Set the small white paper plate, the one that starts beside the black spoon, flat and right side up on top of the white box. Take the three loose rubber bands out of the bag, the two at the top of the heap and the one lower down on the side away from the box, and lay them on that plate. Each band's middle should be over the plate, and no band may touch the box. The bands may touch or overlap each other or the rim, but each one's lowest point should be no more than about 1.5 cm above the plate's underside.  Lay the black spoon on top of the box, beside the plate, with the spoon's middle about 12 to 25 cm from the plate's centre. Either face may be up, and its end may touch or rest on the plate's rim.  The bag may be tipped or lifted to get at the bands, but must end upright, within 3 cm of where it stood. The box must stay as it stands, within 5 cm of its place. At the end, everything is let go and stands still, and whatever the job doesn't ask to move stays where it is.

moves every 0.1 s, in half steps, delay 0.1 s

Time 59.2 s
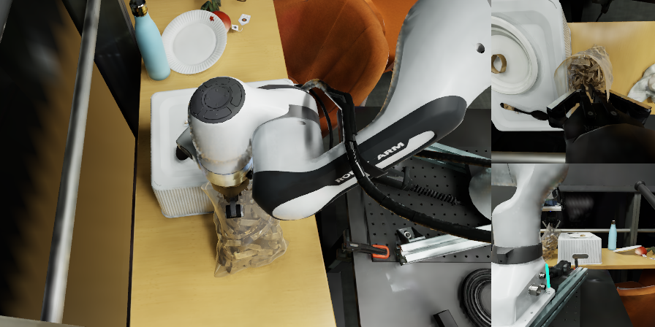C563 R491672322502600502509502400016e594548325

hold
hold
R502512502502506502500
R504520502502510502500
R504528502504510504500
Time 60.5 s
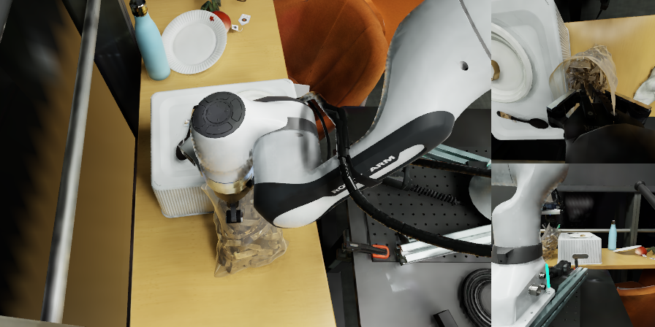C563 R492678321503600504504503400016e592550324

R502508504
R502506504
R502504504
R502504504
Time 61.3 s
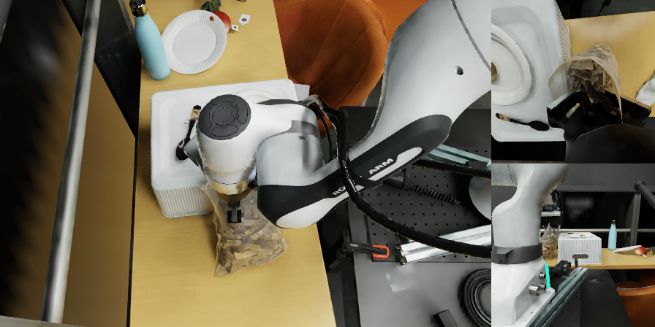C563 R492680322501600504503504400016e591550324

R502494496
R502494498
R502494498
R502496498
R502498498
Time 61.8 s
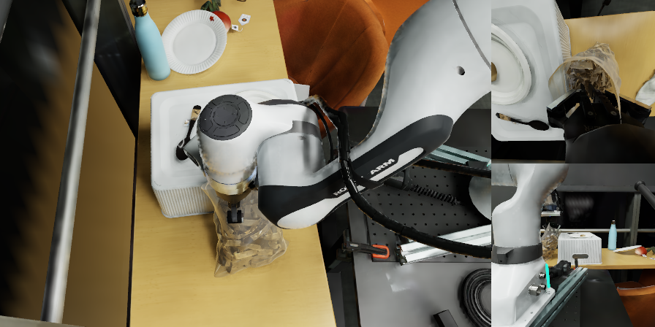C563 R492680322500600504503504400016e592550324

hold
R502500498500500498484
R502500498500500500484
R502500498500500500486
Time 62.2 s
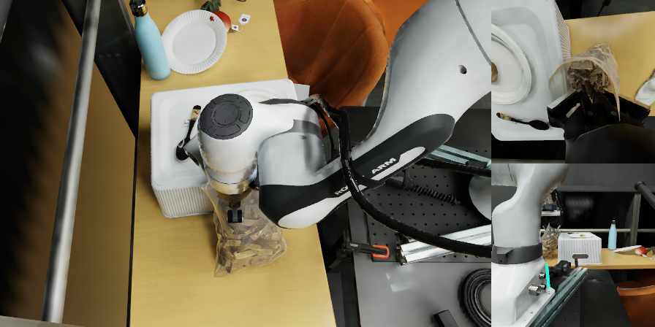C563 R492680322500600504503504400009e592550324

hold
hold
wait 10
R498468500
R498438500
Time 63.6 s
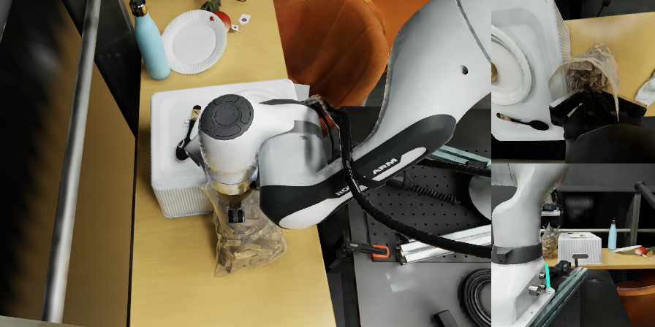C563 R492680322500600504503504400003e593549324

R500394500
R504362502
R512380531498496496497
R519410559498490496497
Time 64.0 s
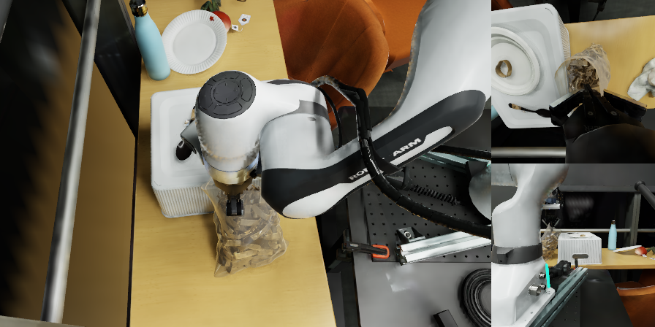C563 R492666321499600502503502400003e598545325

R518452567498488494497
R524488581498484494497
R528506586496480494497
R531514592494478494497
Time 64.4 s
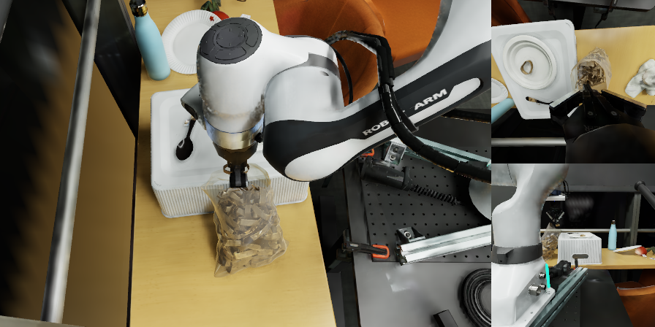C563 R494657331500600501506501400003e603541329

R526510571494482496497
R524506571494482496497
R524504573492480498497
R526504581492478498497
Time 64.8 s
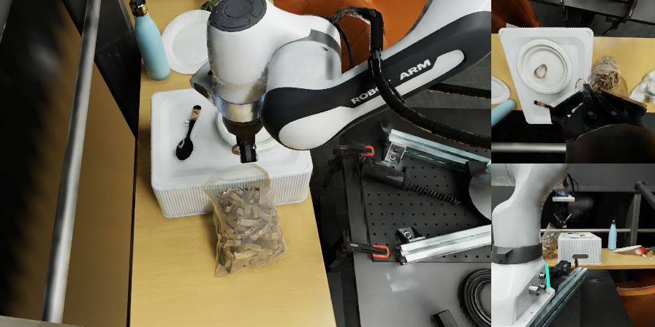C563 R498659343502600499513499401003e604541332

R522502569494482498497
R522514569494482498497
R521522563494482498497
R519528561494482498497
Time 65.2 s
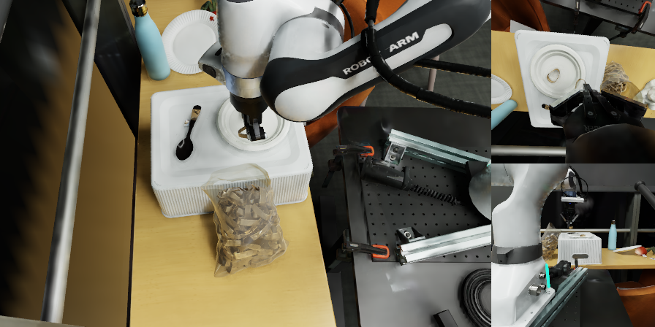C563 R502660354503600497520496402003e604540336

R512524547494486498497
R502532534496488500497
R495538524498490500497
R491542518500492500497
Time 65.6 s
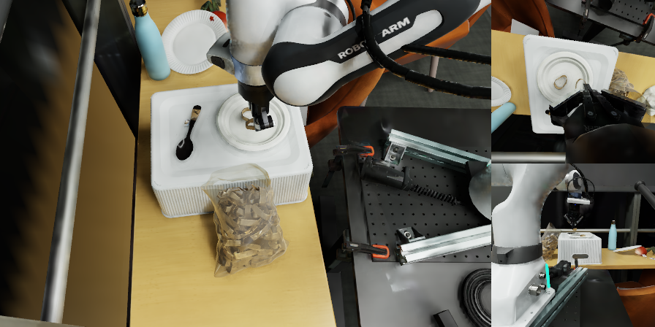C563 R505662360505600495524494403003e605540338

R489542517500494500497
R489538517
R489534517
R489532517
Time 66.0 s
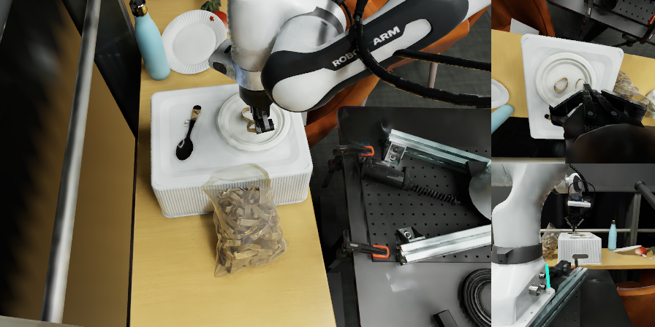C563 R506667361505600495525494403003e603542338

R489530517498494502497
R489530517498494502497
R487526515
R487520513
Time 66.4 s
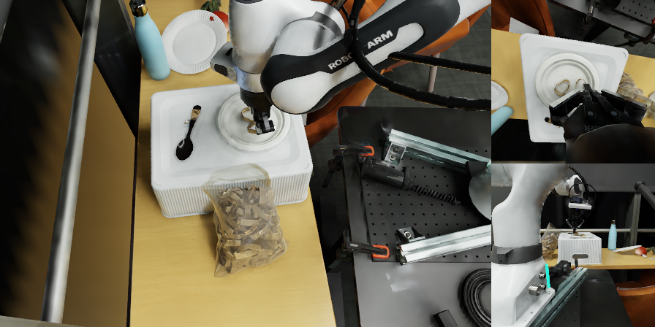C563 R506670362505600495525494403003e601542338

R487516511
R487512509
R487512509
R487512509
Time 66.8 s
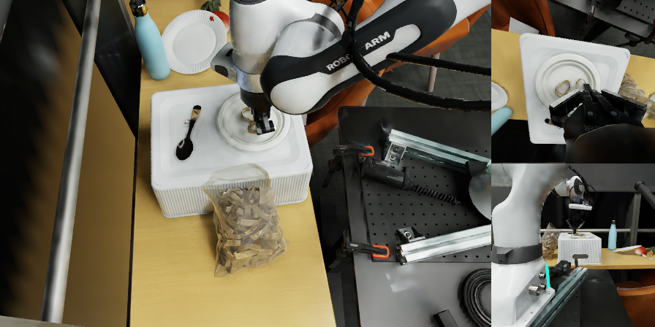C563 R506671363505600495525494403003e601543338

R488512507
R488508503
R488504501
R490500499
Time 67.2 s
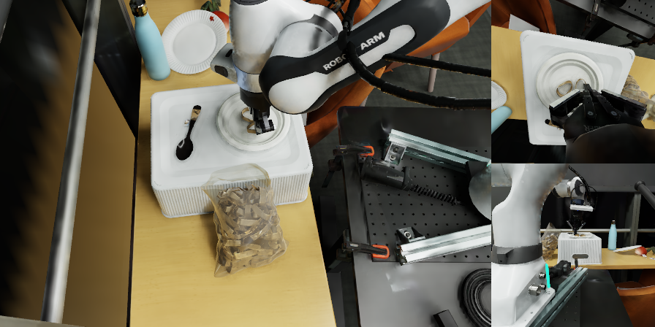C563 R506672364505600495527493404003e600543339

R494498500
hold
hold
hold
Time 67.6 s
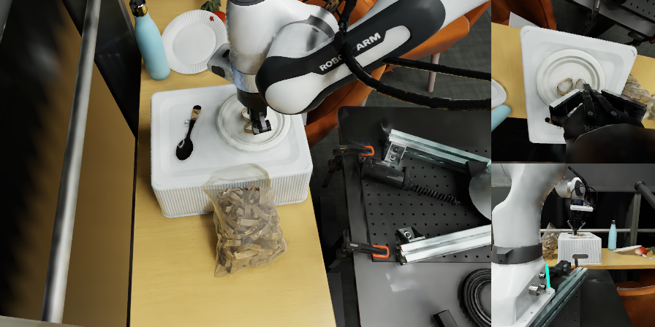C563 R504672364504600495527494404003e599544339

R504498498
R504498498
R504498498
R504498498
R504498498
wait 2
R502498498500500500514
R502498500500500500511
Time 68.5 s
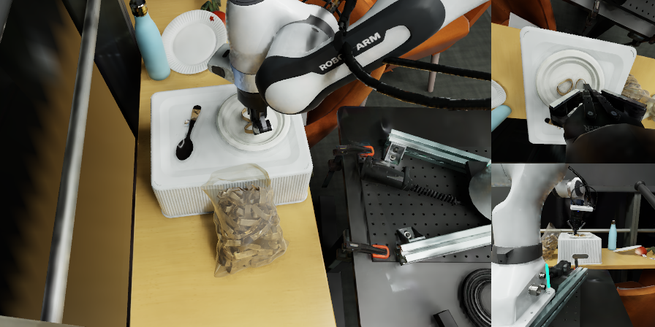C563 R504672364505600494527493404004e599544339

R500498500500500500510
hold
hold
hold
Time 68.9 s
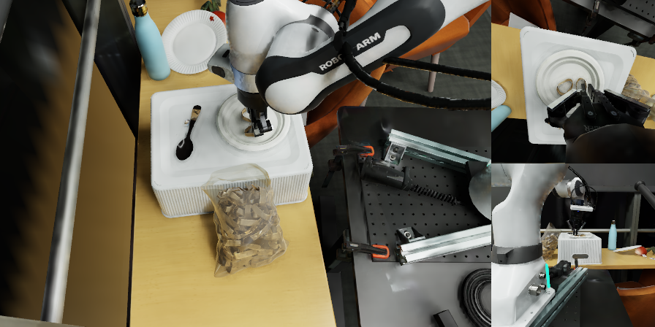C563 R504672364505600494527493404014e599544339

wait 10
R499468482498498500500
R494438464496496498500
R487428439494492498500
R482432423492490500500
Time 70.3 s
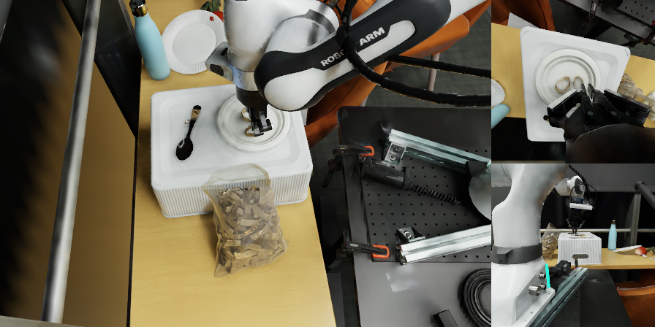C563 R504668361506600493529492405014e600543339

R483446413492488498500
R481470409490488497508
R479486407490488497508
R477496411492490498506
